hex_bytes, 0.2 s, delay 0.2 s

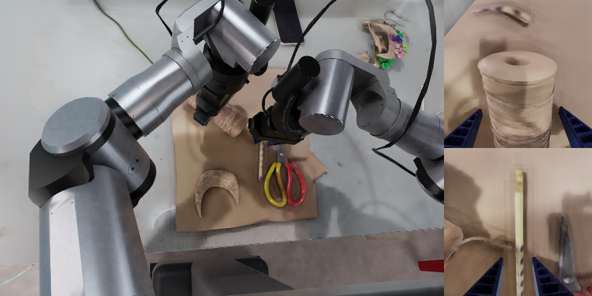R 237 669 191, -4 100 5, 100 5 -7, 32. L 119 658 262, 4 100 -3, 60 0 80, 85. Camera 700, 19 95 24, 98 -20 0

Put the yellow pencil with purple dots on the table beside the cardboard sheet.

802804826800800800B1D8008008008008008002F0
